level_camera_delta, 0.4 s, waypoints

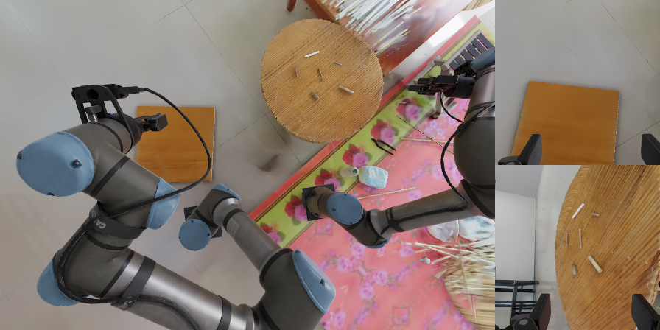R 722 701 378, -91 35 22, 38 92 10, 73. L -243 527 162, -7 87 50, 99 0 13, 88. Camera 1081, 7 99 7, 100 -7 0

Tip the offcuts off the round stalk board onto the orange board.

R525602524489496544485
